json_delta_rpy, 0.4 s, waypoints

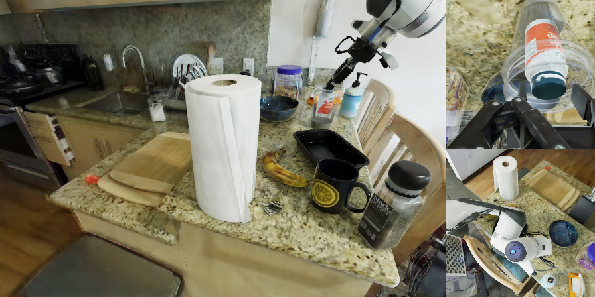R 647 -179 162, 45 23 -86, -46 89 0, 53. Camera 248 589 388, 69 -50 -52, -60 -80 -3

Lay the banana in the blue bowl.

{"arm": {"position": {"x": 0.0, "y": 0.0, "z": 25.0}, "rotation": {"roll": -0.1, "pitch": 0.3, "yaw": 0.4}}}
